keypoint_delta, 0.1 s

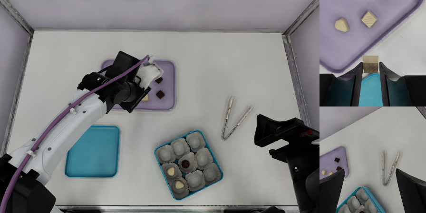R 277 466 110, 14 33 93, 90 35 -26, 86. L -91 655 236, 25 92 32, 71 5 -70, 26. Camera 760, 0 95 32, 100 0 0

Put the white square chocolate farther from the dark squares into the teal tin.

R500500500500499500500499500 L521492472496495511524497488
